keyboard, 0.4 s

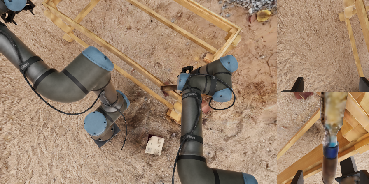R 220 1048 358, -51 86 -3, 10 3 -99, 88. L -551 852 632, -7 99 9, 79 0 62, 88. Camera 1554, 0 96 29, 100 0 0

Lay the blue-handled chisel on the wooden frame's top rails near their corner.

R> d37 r49 s37 x1 L> x1
